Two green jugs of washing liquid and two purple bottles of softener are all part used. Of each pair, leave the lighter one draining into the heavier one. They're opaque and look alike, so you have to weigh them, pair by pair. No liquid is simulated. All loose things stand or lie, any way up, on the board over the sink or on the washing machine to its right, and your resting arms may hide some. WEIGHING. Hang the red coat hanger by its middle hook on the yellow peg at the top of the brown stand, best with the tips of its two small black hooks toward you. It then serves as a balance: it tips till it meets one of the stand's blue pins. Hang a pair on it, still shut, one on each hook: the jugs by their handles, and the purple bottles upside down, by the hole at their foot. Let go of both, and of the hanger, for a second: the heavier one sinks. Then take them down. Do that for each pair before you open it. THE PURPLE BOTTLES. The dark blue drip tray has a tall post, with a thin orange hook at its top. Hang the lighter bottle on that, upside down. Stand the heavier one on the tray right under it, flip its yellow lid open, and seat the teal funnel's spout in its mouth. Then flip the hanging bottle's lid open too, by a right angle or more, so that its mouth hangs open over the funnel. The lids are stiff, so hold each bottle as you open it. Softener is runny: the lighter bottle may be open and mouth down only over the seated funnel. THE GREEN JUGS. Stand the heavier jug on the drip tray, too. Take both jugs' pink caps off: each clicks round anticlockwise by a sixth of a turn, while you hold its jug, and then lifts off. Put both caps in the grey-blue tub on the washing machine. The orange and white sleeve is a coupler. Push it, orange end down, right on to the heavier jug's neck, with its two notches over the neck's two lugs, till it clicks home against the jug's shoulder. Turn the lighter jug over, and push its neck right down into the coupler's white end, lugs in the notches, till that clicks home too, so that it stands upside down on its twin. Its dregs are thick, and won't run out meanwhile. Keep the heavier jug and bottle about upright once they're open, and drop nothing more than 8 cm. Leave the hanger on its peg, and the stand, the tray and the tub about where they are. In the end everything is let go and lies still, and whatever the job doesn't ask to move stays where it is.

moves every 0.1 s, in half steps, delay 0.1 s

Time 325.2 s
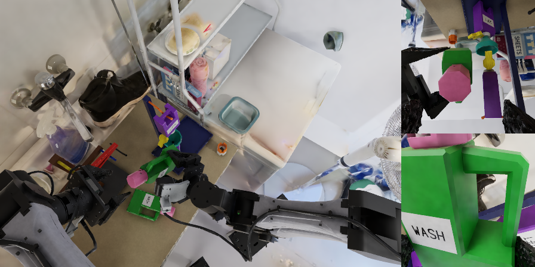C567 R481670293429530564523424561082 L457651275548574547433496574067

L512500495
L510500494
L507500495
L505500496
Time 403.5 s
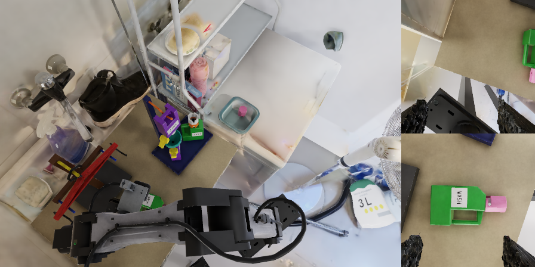C567 R462687267512590542595501470066 L458660219466594509527501596059

R507520529511502492500 L492496502
R510522528511500492500 L495498502
R510522528509500491500
R509516525509500491500
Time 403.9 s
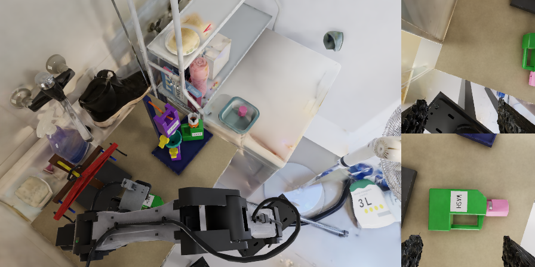C567 R463689268513589543595501469066 L457660220465593509527501596059

R505510523508500493500
R507506520508500493500
R507504520508500493500
R509504521508500493500
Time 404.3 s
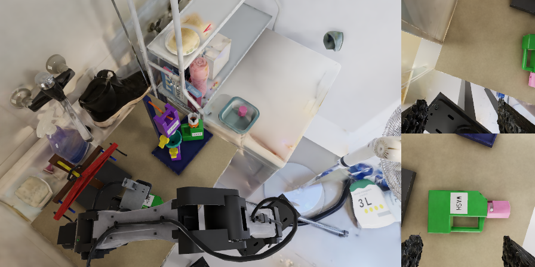C567 R462690269513589543595501469066 L457660220464593509527501596059

R509504521509500491500
R509504516507500492500
R508502511506498494500
R506496506
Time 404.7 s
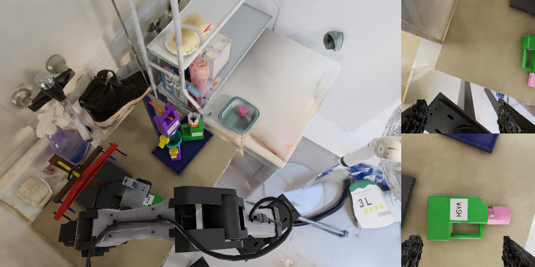C567 R462691271515588546595500469066 L457660220464593509527500596059

R506496501
R507496499
R505498498
R505498498
